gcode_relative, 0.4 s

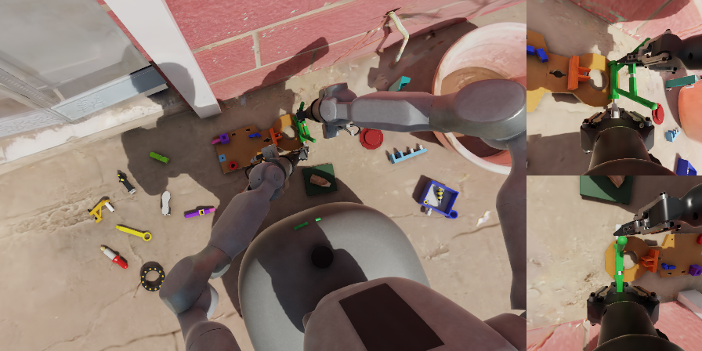R 527 -100 48, 22 19 -96, 3 98 20, 12. L 414 -91 24, 23 -58 -78, -2 -81 59, 15. Camera 312 99 1142, 5 -2 -100, -32 -95 0

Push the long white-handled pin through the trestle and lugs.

T1 G91 G1 X0.0 Y0.0 Z0.0 A0.0 B0.0 C0.0 S0.0
T2 G91 G1 X0.8 Y0.2 Z0.0 A0.0 B0.1 C0.0 S0.0
